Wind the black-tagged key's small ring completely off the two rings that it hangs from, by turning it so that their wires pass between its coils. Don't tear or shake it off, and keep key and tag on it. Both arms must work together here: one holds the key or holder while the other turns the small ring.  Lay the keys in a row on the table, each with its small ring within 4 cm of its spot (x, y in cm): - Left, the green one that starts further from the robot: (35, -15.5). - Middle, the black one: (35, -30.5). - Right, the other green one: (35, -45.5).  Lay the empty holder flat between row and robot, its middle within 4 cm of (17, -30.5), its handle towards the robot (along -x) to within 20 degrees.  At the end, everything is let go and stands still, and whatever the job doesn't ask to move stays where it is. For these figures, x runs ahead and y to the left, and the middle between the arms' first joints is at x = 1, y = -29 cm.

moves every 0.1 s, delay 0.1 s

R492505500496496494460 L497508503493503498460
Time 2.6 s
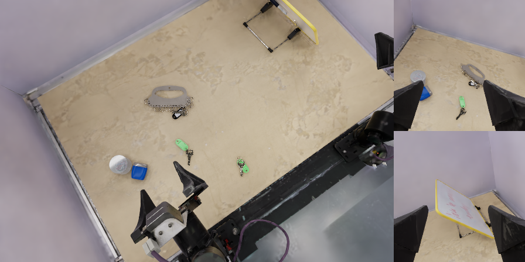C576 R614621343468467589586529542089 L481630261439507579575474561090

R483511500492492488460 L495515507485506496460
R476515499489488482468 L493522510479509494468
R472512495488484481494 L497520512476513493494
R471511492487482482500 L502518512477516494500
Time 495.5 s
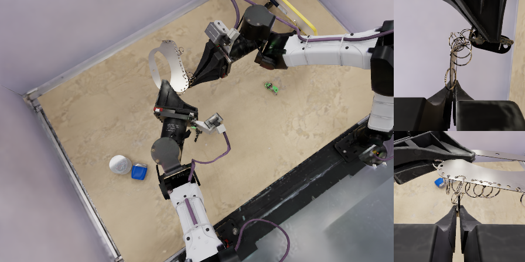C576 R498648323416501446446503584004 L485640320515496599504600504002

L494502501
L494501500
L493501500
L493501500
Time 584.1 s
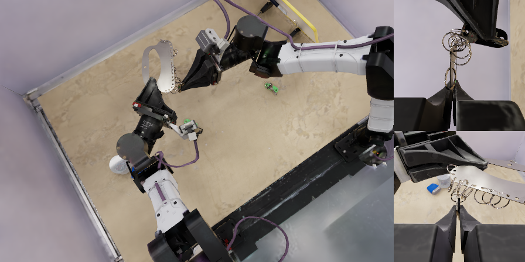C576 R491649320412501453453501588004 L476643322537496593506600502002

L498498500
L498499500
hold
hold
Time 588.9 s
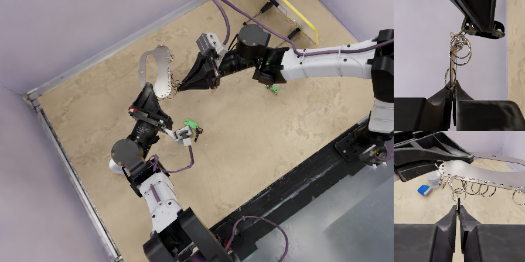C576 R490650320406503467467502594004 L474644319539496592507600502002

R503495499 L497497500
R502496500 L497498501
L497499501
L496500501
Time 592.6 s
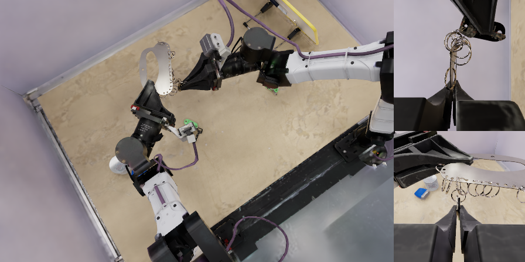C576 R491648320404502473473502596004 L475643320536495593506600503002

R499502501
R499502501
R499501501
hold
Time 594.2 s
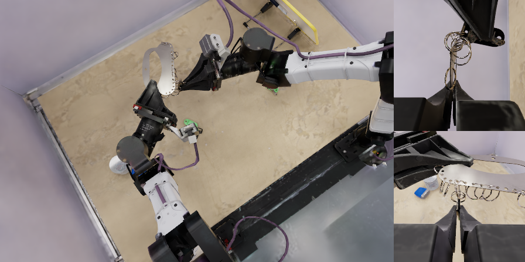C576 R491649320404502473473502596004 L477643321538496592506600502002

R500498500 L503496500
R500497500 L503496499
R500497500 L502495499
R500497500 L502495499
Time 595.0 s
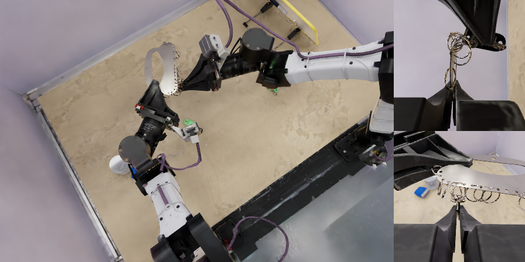C576 R491650320404503473473502596004 L478643321538496592506600502002

R500497500 L498498500
R500497500 L498499500
R500497500
R500497500
R500497500
R500498500
R500498500
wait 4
R500499499500500501514
hold
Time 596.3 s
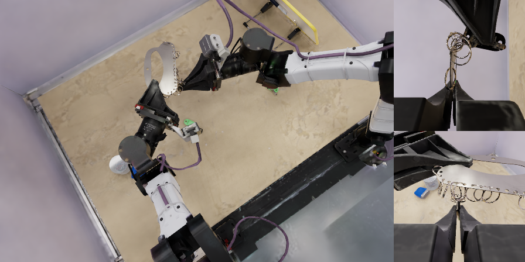C576 R491649320404502473473502596004 L478643321537496593506600502002

hold
R500501500500501499492
R500503500500501499491
R501503500500501499493
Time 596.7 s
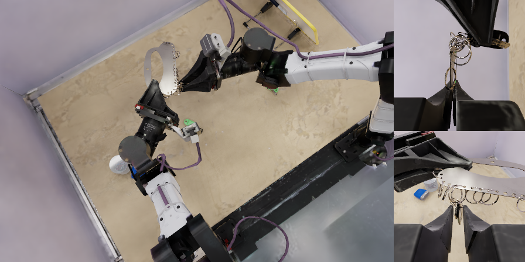C576 R491648320404501473473501596014 L478643321537496593506600502002

R501503500
R501503500
R501503500
R501503500500500499521
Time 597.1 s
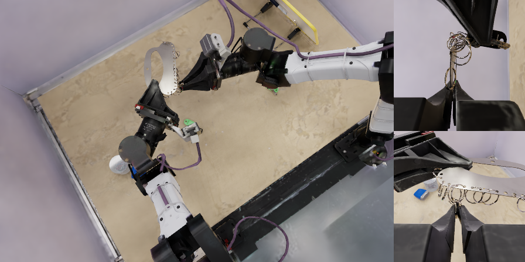C576 R491648320404501473473501596008 L478643321537496593506600502002

R501503500500500499521
R501503500500500499516
R501502500
R501503500
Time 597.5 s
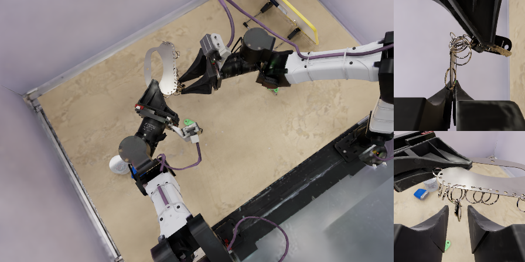C576 R491648320404501473473501596028 L478643321537496593506600502002

R501503500
R501502500
R501502500
R501502500
R501502500
hold
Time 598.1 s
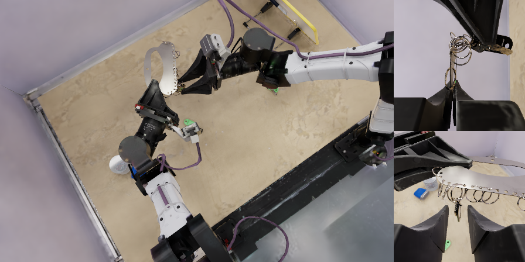C576 R491649320404502473473501596028 L478643321537496593506600502002

hold
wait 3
R503499500
R506499501
R508498502
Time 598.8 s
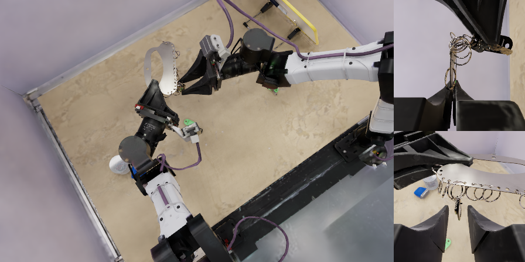C576 R491650320404503473473502596028 L478643321537496593506600502002

R509493502
R510488503
R510487505501500503500
R510487505501500503500
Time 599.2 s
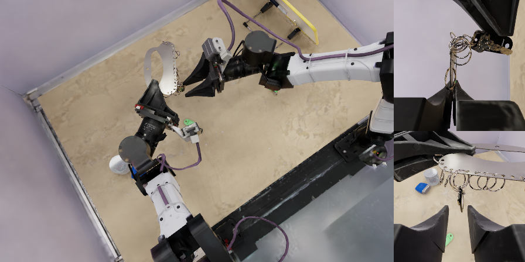C576 R493652320404505473474503596028 L478643321537496593506600502002

R510488505501499504500
R507488502503502506500
R503488500506505508500
R500485499509508510500
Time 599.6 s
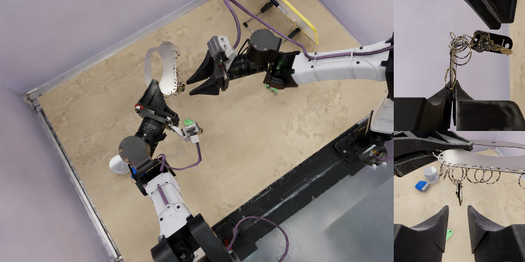C576 R496652321403505474474503597028 L478643321537496593506600502002

R497482501511510512500
R495479498511511514500
R494478498512512514500
R495479499511513514500
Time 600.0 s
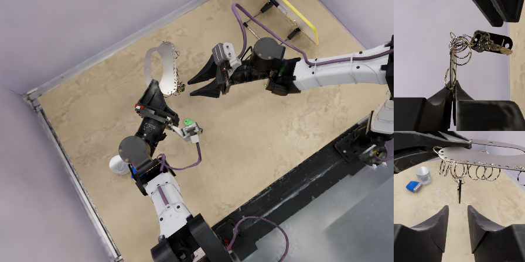C576 R497653321402502481481495598028 L478643321537496593506600502002

R495478501512513514500
R496478501511513515500
R496478502511513515500
R496480501511513514500
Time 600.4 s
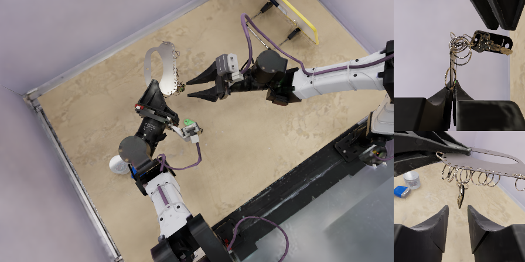C576 R495651320400495492493483598028 L478643321537496593506600502002

R496484501511513513500
R496488501511514513500
R496493502510514512500
R496498502509514511500
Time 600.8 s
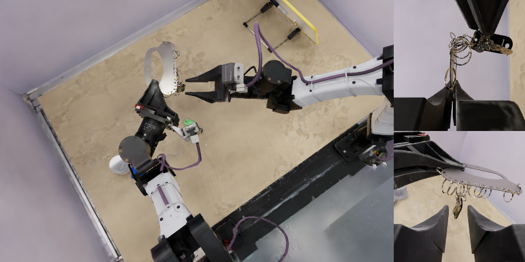C576 R495646319401484501505472596028 L478643321537496593506600502002

R496502502509514510500
R496502502509514510500
R497500501509513510500
R498500501507510508500
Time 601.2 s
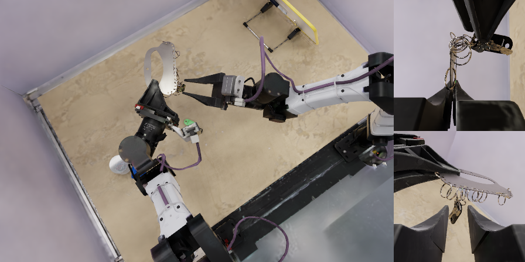C576 R494646319403477509517465592028 L478643321537496593506600502002

R499498502504507506500
R499497502502504505500
R498499501501503503500
R497502499
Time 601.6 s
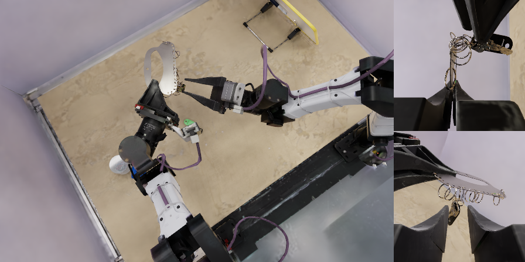C576 R494645319405471514525461588028 L478643321537496593506600502002

R497503499
R497503498
R497501498
R498497499
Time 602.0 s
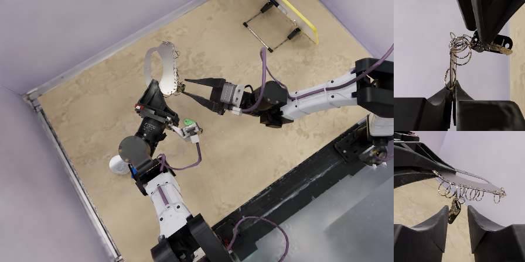C576 R494646319406471516527460588028 L478643321537496593506600502002

R499494500
R499494500
R499496500
R499498500
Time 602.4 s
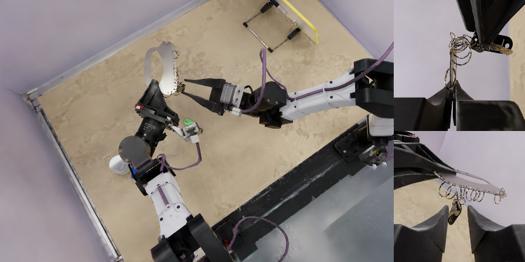C576 R493646319406470516527461588028 L478643321537496593506600502002

hold
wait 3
R499501500
R498500500
R497500500
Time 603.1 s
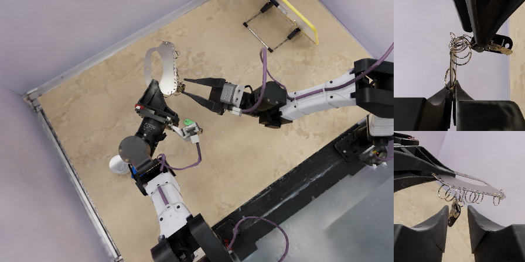C576 R493645319406469516527461588028 L478643321537496593506600502002

R497501501
R496503501
R496505501
R496506501
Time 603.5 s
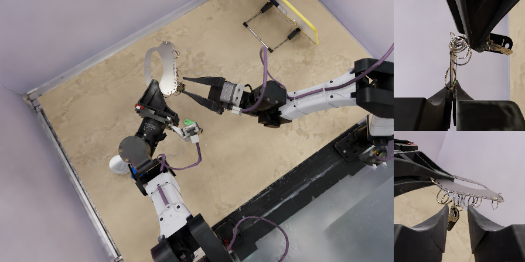C576 R493644319407468516528461588028 L478643321537496593506600502002

R496506501
R496507501
R496507501
R496507501
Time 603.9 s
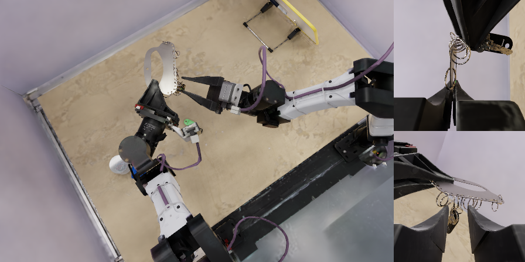C576 R492643319407467516528461588028 L478643321537496593506600502002

R495507502
R496507502
R497507501
R498508501
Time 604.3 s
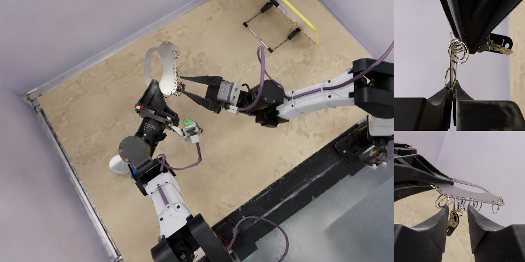C576 R491643319407467516528461588028 L478643321537496593506600502002

R499508501
R499508501
R499507501
R499506501
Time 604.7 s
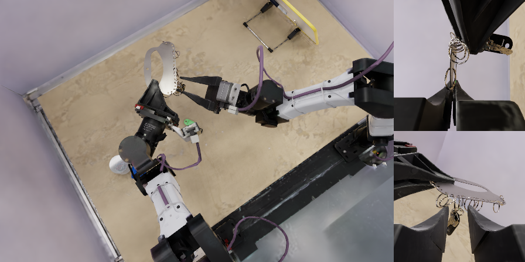C576 R491643319407468516528461588028 L478643321537496593506600502002

R499504501
R500502501
hold
hold
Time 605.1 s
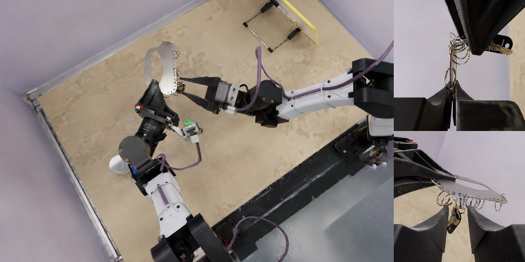C576 R490645319406470516527461588028 L478643321537496593506600502002

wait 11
R500501500499500500494
R500500500499500500494
R500500501500500500494
hold
hold
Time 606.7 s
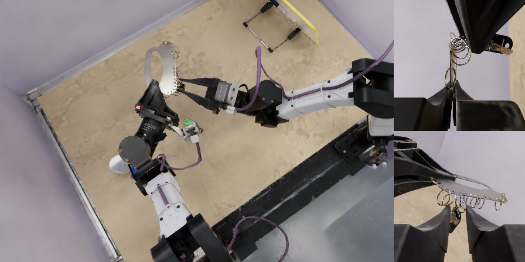C576 R490645319406470516528461588022 L478643321537496593506600502002

hold
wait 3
R500499500500499501494
R500499500500499501494
hold
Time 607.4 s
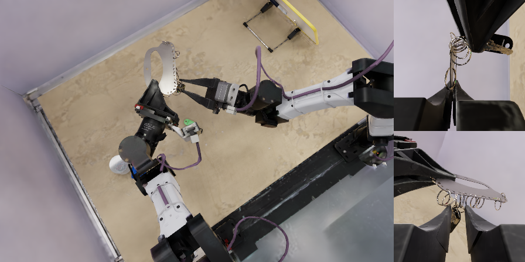C576 R490645320406470516528461588020 L478643321537496593506600502002

hold
hold
R501498501499500501490
R501498501
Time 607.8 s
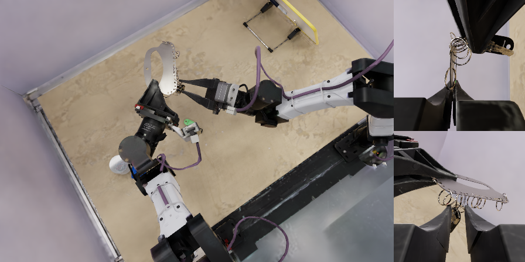C576 R490645319406470515527461588019 L478643321537496593506600502002

hold
R501499501
R501498501
R501499501
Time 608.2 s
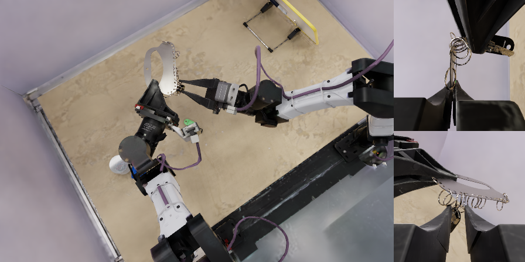C576 R490645319406470515526461588019 L478643321537496593506600502002

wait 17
R500500500501496499490
R500500500501493499490
R501500500501490498490
R501500499500488498490
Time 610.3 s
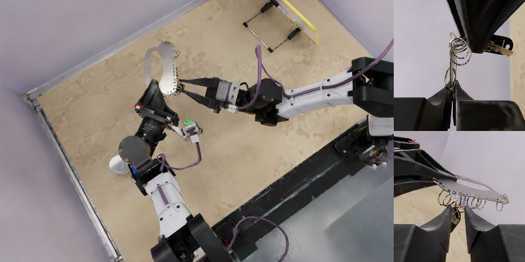C576 R490645319406469512524461589019 L478642321537496593506600502002

R501500498500486498490
R501500496500485497490
R501501496500485497490
R500501496500485497490
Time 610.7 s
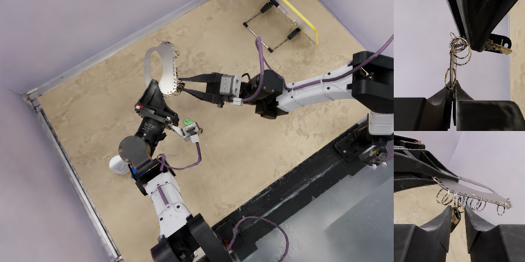C576 R491645320405469500513460591019 L478642321537496593506600502002

R500501496500485496490 L500500499
R499501496500485496490
R498501496500485496490 L498500499
R497501496500485496490 L497499499
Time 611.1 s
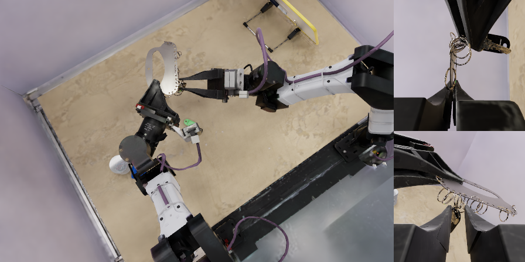C576 R492644320406470487501459591019 L479643321539496592506600502002

R496502496500485496490 L497499499
R495503496500484495490 L497499499
R495503496500484495490 L497499499
R496503495500484495490 L497499499
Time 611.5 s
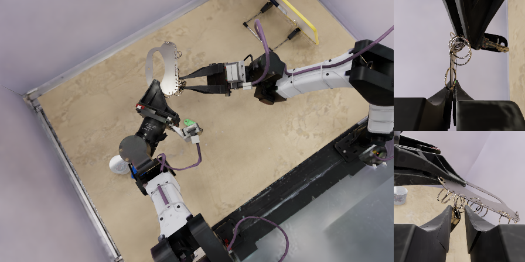C576 R492644320408470475489457590019 L479643321539496592506600502002

R496503495499488496490 L497499499
R497503495499492496490 L497499499
R497503496498495496490 L498500499
R496503496498497496490 L498499499
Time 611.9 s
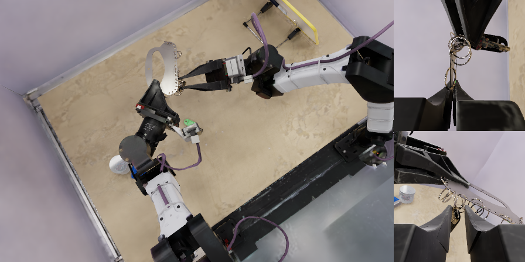C576 R492644320410471467481457588019 L479643321539496592506600502002

R496503497498498497490 L498500499
R496502498499498497490 L498500499
R496503499499498497490 L498499499
R497503499499499497490
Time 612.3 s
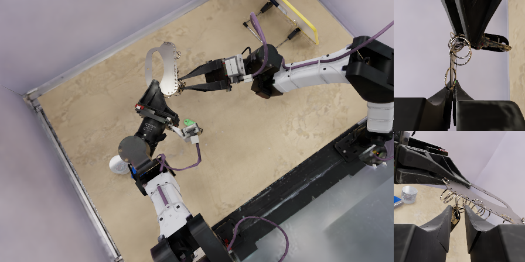C576 R491644319411472465479458588019 L478643320538496592506600502002

R498503499
R499502500
hold
hold
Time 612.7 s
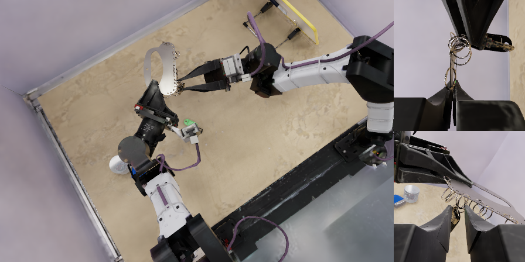C576 R491644319410474464477459588019 L478643320538496592506600502002

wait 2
R500500500501500500490
R500500500502499501490
R500500500503498501490 L500500500
R500500500504497501490
R501500500505497502490 L499500500
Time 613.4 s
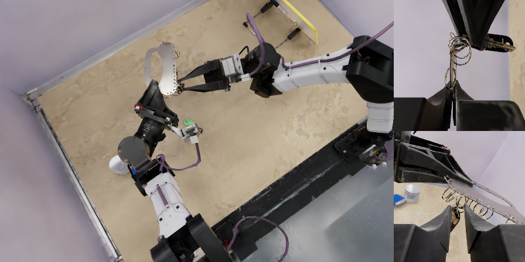C576 R491645319411475463476459588019 L478643320538496592506600502002

R501499501506497502490
R501499501507497502490 L499499500
R501499501507497502490
R501499501507497503490 L498499500
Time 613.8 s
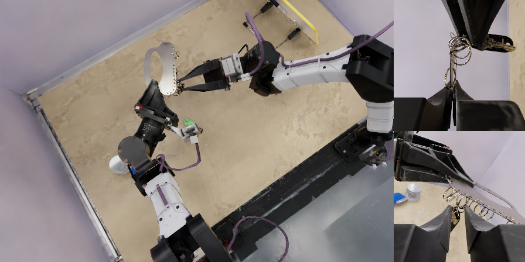C576 R491645319411476461473457586019 L478643320538496592506600502002

R501500500507496503490 L498499500
R501500501507496503490 L498499500
R501500500508496503490 L498499500
R502500500508496503490 L498499499
